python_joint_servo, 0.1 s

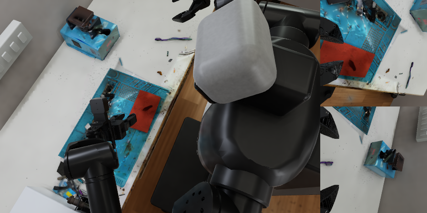R joints 4 -7 -46 -130 32 48 93, 373 -440 199, 75 31 -59, 38 -92 -1, 92. L joints -32 41 -45 -117 43 65 -28, 363 10 81, 2 -68 -73, -90 -33 28, 36. Camera 125 238 959, 15 -33 -93, -92 -40 0
right.servo_j([0.075, -0.118, -0.809, -2.276, 0.561, 0.839, 1.630])
right.gripper.move(0.092)
left.servo_j([-0.562, 0.719, -0.780, -2.036, 0.755, 1.142, -0.496])
left.gripper.move(0.036)

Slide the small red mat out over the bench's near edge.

left.servo_j([-0.613, 0.678, -0.839, -1.967, 0.718, 1.125, -0.549])
